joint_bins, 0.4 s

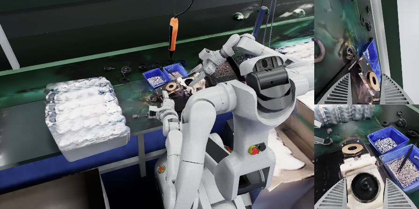R joints -29 -48 -42 -109 25 -54 52, 543 -29 102, 20 63 -75, 95 -30 0, 81. L joints 121 24 0 -143 -97 -4 20, 438 180 104, 92 -20 -34, 30 -20 93, 65. Camera -528 529 1081, 67 -22 -71, -31 -95 0

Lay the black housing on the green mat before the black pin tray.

128 128 127 129 127 129 129 97 128 128 128 128 128 128 128 140
